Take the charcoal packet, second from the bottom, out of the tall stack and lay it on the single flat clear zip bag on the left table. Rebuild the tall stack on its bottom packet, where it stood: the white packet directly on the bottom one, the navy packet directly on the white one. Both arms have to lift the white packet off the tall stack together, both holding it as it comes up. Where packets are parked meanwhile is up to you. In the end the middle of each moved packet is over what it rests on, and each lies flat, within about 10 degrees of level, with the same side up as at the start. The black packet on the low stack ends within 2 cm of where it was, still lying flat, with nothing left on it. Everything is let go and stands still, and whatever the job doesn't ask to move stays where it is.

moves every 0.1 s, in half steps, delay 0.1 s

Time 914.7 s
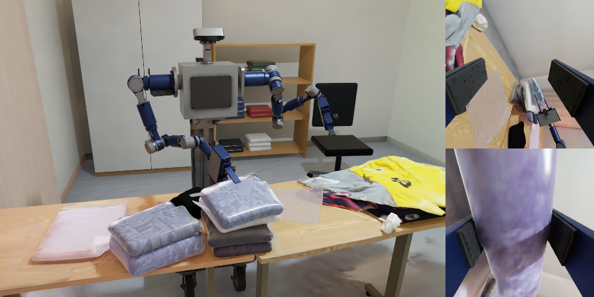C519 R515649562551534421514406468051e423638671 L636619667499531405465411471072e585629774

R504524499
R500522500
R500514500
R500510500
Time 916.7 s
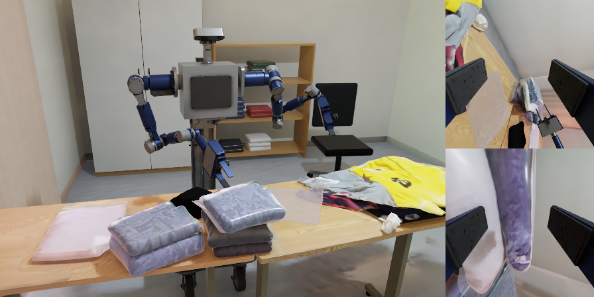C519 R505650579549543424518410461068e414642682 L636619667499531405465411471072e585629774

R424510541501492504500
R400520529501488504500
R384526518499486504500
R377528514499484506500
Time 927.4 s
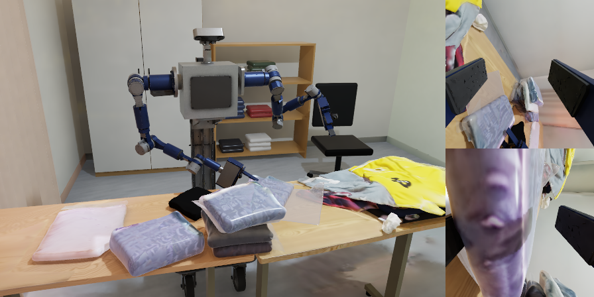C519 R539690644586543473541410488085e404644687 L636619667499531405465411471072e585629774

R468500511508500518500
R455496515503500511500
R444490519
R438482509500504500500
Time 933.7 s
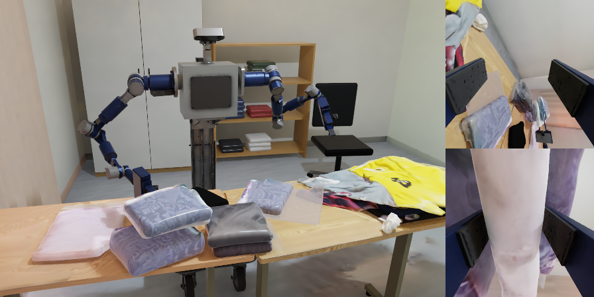C519 R430666560561509422505400492051e340624665 L636619667499531405465411471072e585629774

R444526486500500502490e487486493
R463528491501500502490
R477526492
R489518495500498502490
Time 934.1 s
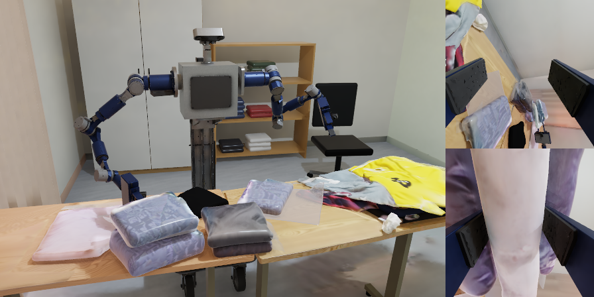C519 R421672557561511422507401491051e337620663 L636619667499531405465411471072e585629774

R496514499501500502490
R500510500
R500506500
hold
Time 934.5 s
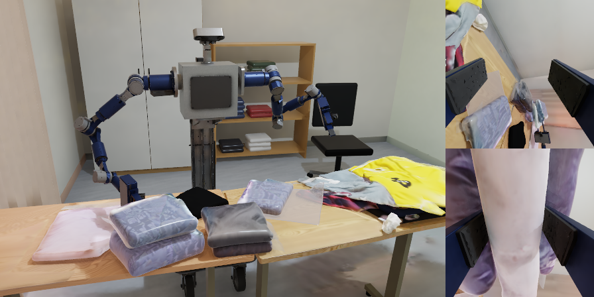C519 R421672557562510422507401493051e337620662 L636619667499531405465411471072e585629774

hold
hold
hold
R500502500502500500523
R500502500502500500523
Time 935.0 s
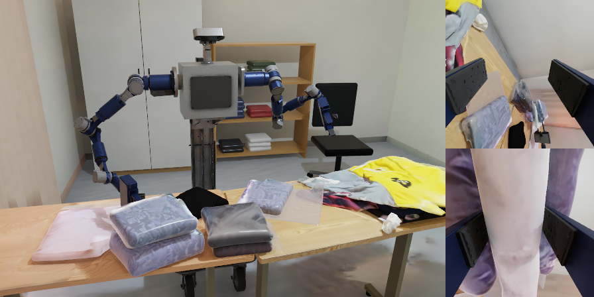C519 R421673556562511422507401492057e337620662 L636619667499531405465411471072e585629774

R500502500500500500522
R502500500500500500512
R500502500
R500506502
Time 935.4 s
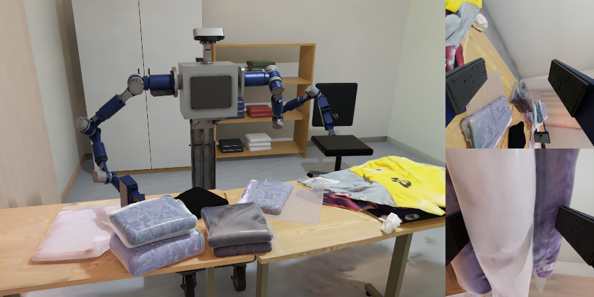C519 R421673557561511422507401492085e337620662 L636619667499531405465411471072e585629774

R490504514
R482502522
R472496536
R464488547
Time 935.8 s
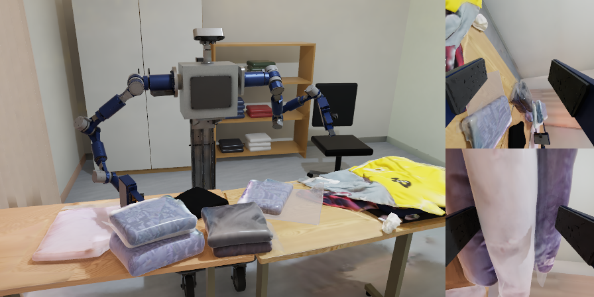C519 R418674560561511422507401491085e335618664 L636619667499531405465411471072e585629774

R458472551
R455456555
R457450555
R460448554
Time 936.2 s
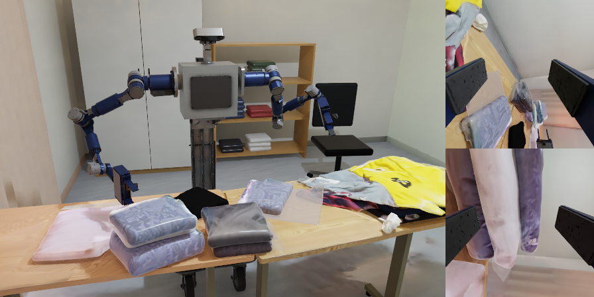C519 R409665571561511422507401492085e325609671 L636619667499531405465411471072e585629774

R472466538
R484482523
R493492511
Re500502508
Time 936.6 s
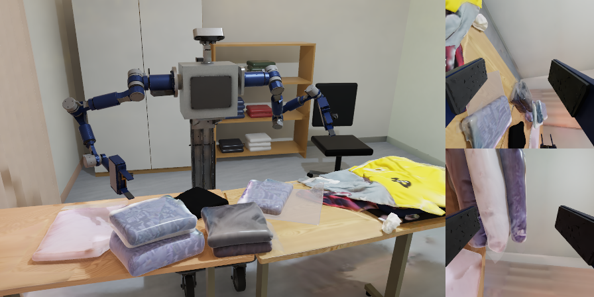C519 R404658578561511422507401491085e319598672 L636619667499531405465411471072e585629774

Re500506508
hold
hold
hold
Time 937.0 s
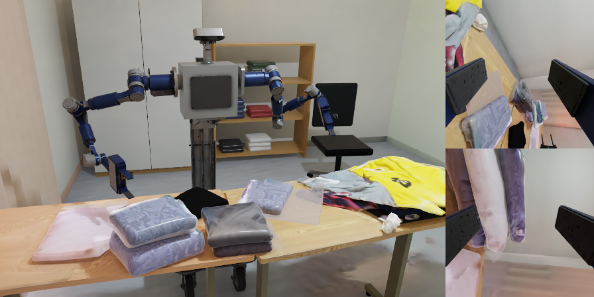C519 R404658578561511422507401492085e318598673 L636619667499531405465411471072e585629774

hold
hold
hold
hold
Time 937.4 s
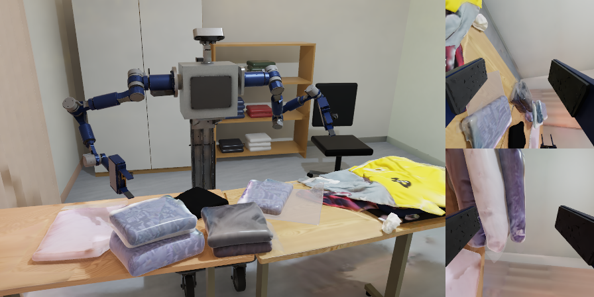C519 R404658578561511422507401492085e318598673 L636619667499531405465411471072e585629774

hold
hold
hold
hold
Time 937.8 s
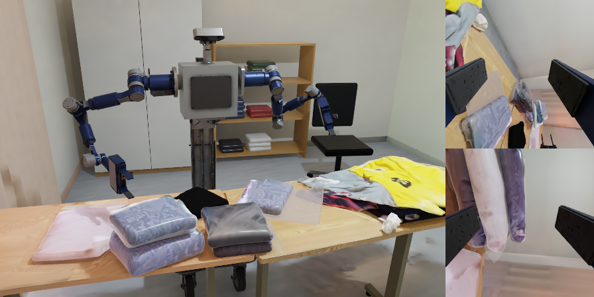C519 R404658578561511422507401491085e318598673 L636619667499531405465411471072e585629774

hold
hold
hold
hold
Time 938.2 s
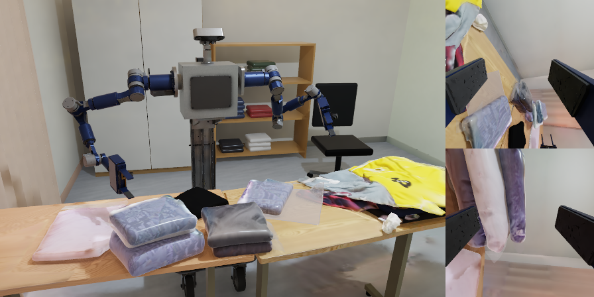C519 R404658578561511422507401491085e318598673 L636619667499531405465411471072e585629774

done
